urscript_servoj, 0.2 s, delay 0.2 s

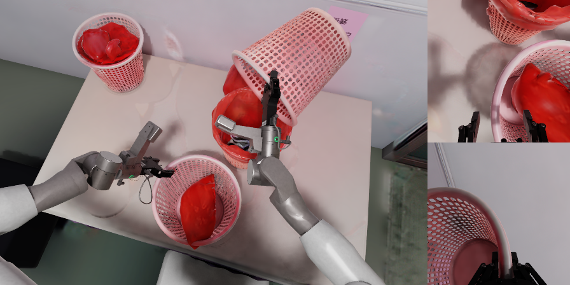R joints 45 17 -65 -75 -32 37 -26, 655 -22 585, 95 15 28, -24 -23 94, 18. L joints -62 72 95 -106 -91 29 9, 421 250 305, 41 -36 -84, -40 -89 19, 64. Camera 153 9 1256, 38 10 -92, 25 -97 0
servoj([0.7890, 0.2910, -1.1324, -1.3114, -0.5631, 0.6528, -0.4570]) # right
rq_move(191) # right
servoj([-1.0839, 1.2504, 1.6554, -1.8498, -1.5917, 0.5113, 0.1491]) # left
rq_move(24) # left

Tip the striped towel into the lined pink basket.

servoj([0.7775, 0.2826, -1.1477, -1.2994, -0.5814, 0.6593, -0.4810]) # right
rq_move(255) # right
rq_move(19) # left
